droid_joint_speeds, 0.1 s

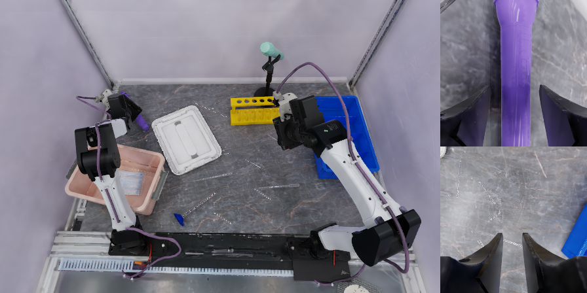R joints 22 75 76 -51 -1 -2, 300 -177 225, 58 27 -77, 42 -91 0, 23. L joints 13 124 77 14 -7 -35, 554 427 36, 78 29 -55, 56 -71 43, 53. Camera -154 -13 967, 50 4 -87, 3 -100 -4

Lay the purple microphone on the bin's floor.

[0.00, 0.00, 0.00, 0.00, 0.00, 0.00, 0.72, 0.00, 0.00, 0.00, 0.00, 0.00, 0.00, 0.39]
